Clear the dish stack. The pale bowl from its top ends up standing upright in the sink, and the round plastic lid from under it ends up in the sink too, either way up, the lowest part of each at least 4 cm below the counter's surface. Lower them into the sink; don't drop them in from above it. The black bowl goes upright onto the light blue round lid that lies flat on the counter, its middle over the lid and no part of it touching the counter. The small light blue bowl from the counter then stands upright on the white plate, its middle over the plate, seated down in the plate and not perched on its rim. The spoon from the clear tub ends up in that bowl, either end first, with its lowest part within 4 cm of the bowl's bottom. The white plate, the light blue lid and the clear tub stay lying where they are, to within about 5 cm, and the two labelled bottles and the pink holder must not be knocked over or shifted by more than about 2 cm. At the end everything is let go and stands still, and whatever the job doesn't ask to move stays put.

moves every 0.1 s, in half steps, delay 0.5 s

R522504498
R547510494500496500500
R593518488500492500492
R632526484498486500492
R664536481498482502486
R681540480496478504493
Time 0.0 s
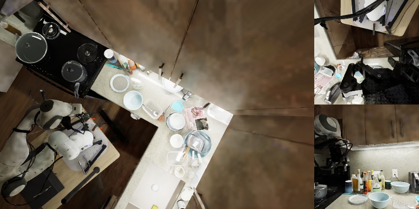C587 R363776241512598486421518559088e288706151

R688540481496476504488
R692536483494474503494
R694532485494470503488
R698532488494468503493
R700532486494468503488
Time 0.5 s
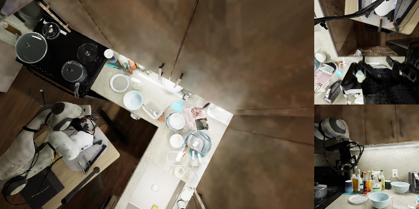C587 R381780238513598487418518554076e294702156

R702534486492466503493
R704534484492466503488
R704534484492464503493
R706536485492464501490
R706536485492464501495
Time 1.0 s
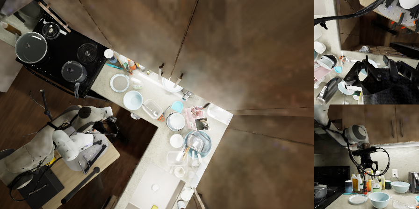C587 R413787234513598488409517539059e312693171

R706538489494466503500
R706538490496466504500
R708538491498468504500
R710538491498468502500
R712538489498470502500
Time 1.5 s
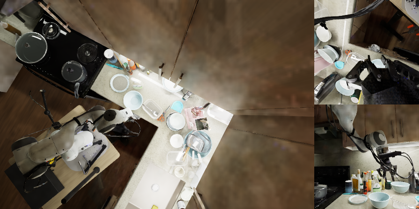C587 R447794229514598487403516518043e336692186

R710538489498472502500
R704538490498474504500
R696538492497476506500
R669532497499482506500
R646526501502486504500
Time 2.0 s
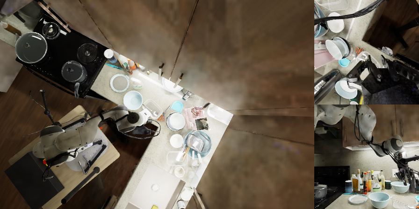C587 R480801225515598488401515498041e361702199

R610514508502490502500
R575504511504492500500
R547500514504494500500
R527494512504496502500
R515492511504496502500
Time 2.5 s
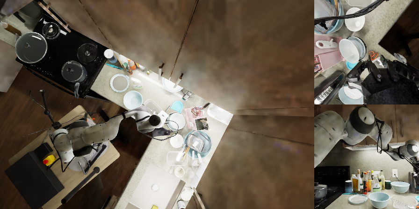C587 R512808220515598487402513485041e385723204

R509492509506496503500
R506494505506496503500
R504496502506498503500
R502496500
hold
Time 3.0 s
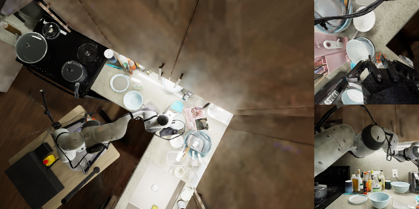C587 R523811221516598486403514482041e395737204

hold
R500502504
R498502504
hold
hold
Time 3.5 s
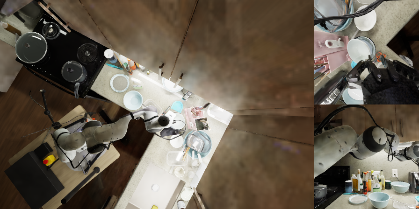C587 R524810221516598488403513481041e396739204

hold
hold
R511520507498500496500
R523540514497498490500
R531562515497498488500
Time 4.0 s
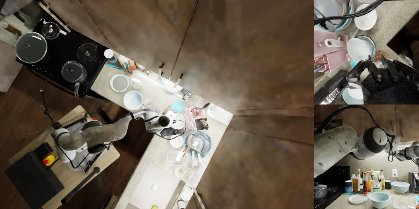C587 R524810222515598489403513481041e396740203

R535574511497498488500
R530572503497500490500
R526562496497502492500
R523536494497502492500
R518514496497502492500
R518498496497504492460
R516494495497504492460
R517494493497504494462
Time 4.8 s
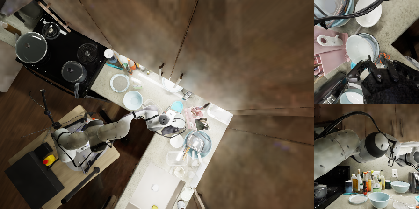C587 R527821224518598489404515479041e398745204

R515496493497504494472
R513500493496502496481
R509502493496502496491
R501474494
R492442495
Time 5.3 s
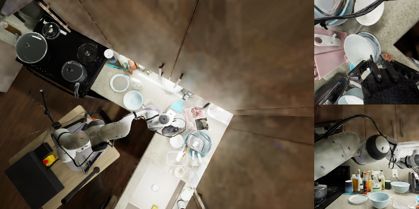C587 R528824224519598489404516479024e399747205

R486402497
R480370498
R474376498
R472394497499500506496
R474436498499498508496
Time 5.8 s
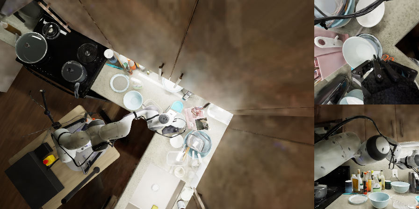C587 R529824223521597487404518480005e399747205

R476470496499498508496
R480490496499498508496
R480496496499498508496
R480496496499498508496
R482496496499498506496
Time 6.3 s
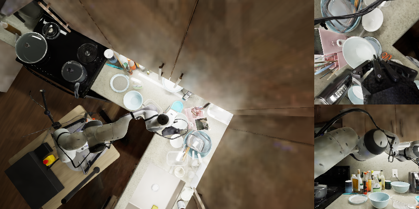C587 R530805223524596487404522480005e397741204

R486494499
R488492499
R490492499
R492494499
R494496501
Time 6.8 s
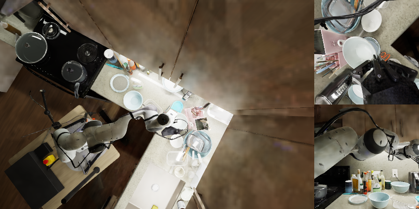C587 R529804223523596487404520481005e396741204

R494500501
R496504502
R496504502
R498504502
hold
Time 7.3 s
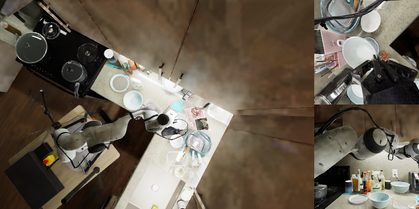C587 R528803222522597487404519480005e396740204

R502500504
R504500504
R504500502
R504500502
R504500500
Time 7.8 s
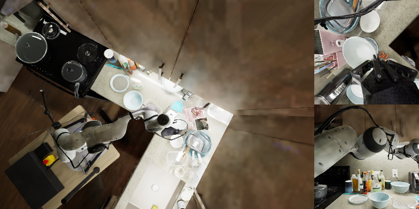C587 R527803222521597487404518480005e396739204

R504500500
R496496480
R486492459502504498496
R466486415502508498496
R447478377502514496496
R428474345504518496496
R411474325504522496496
R404482319506524497496
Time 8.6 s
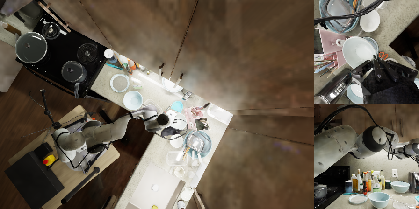C587 R527803222522597487404519480005e395737203

R402488320507524495496
R408498323509526493496
R413504327509526491496
R423512328511528491496
R431516329511528491496
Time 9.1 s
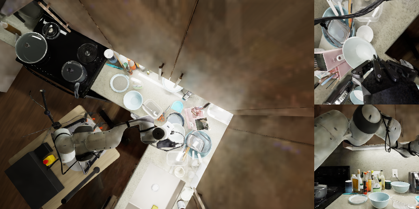C587 R521799198524596487403522490005e387722196

R441524328511528491496
R451530327509528489496
R462538326509526489496
R470544327509526489496
R479554327507524491496
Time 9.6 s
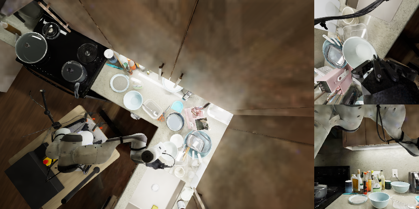C587 R506800164525596486404526507005e375709186

R492564327505522490496
R506582328505522490496
R517596331505520490496
R537612341505518490496
R552622346503516490496
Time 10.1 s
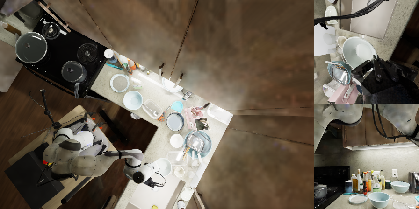C587 R495807131528595487408530525005e372707177

R571638362503516492496
R582652373503514492496
R596666398503512492496
R604676415503510490496
R606680441501510490496
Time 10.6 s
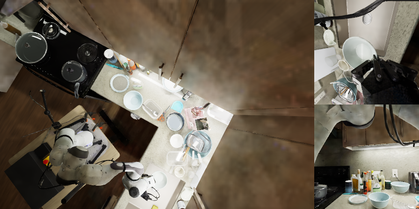C587 R489821104529595487413532537005e378712167

R604682459501510490496
R589660472501510490496
R574636479501508490496
R558600479501506490496
R546572478501506490496
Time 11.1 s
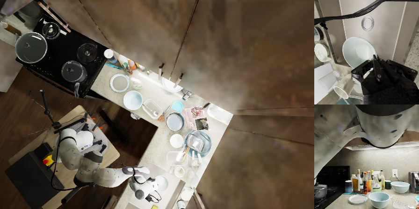C587 R496851085529595486417532546005e392736154

R536540477501504492496
R532520479501504492496
R528510484501504494496
R523506488501504494496
R521508492
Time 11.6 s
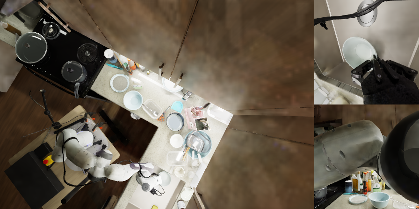C587 R504877083530594486419533548005e399762149

R517510491
R517508491
R519500492
R516494495
R512494499
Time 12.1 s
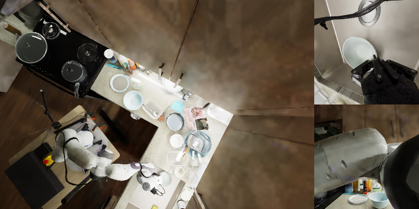C587 R506880082531594485420534548005e399768148

R508494503
R504494504
R502494504
R500494502
R498494502
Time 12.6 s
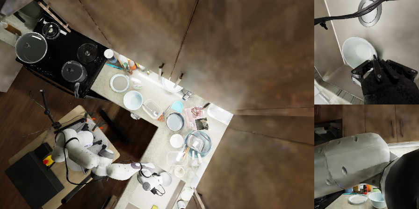C587 R507882080533593485421536550005e399771148

R498494500
R498494500
R498494500
R498494500
R498496500
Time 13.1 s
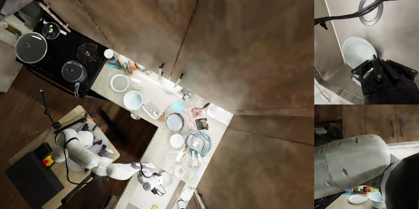C587 R509882081533593485421536550005e399772147

R498496500
R498496500
R496496500
R496498502
R496500502
R494502501
R494502501
R494502501500500502536
R496500502500500502536
R488476505500500502534
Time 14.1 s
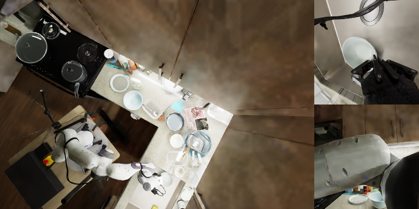C587 R509881080533593485421536550005e399772147

R479454508500500502525
R470424517498494502516
R463402527496490504507
R459378559490478505500
R454364588485468509500
R459362623479458512500
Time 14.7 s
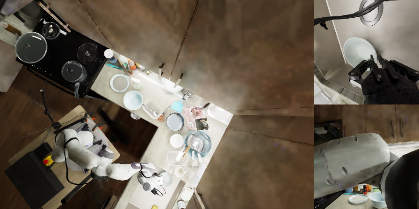C587 R509880080533593485421536550025e399771147

R461366643476450516500
R470378652472444518500
R478386653470442517500
R488398652468438517500
R499404648468436519500
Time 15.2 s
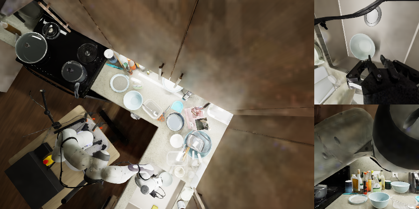C587 R505863084532594486417535544041e397751151

R511410648466434521500
R521414646466434521500
R533420646466434519500
R543426646466432519500
R553436645466434519500
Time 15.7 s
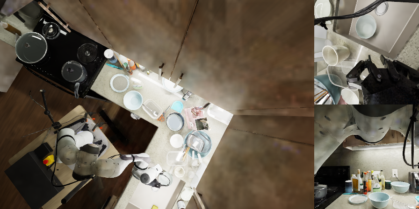C587 R504838117528594482404529504041e390725169

R565442646466434517500
R575452651469438515500
R582462656469440515500
R588480659471444513500
R596496661471446511500
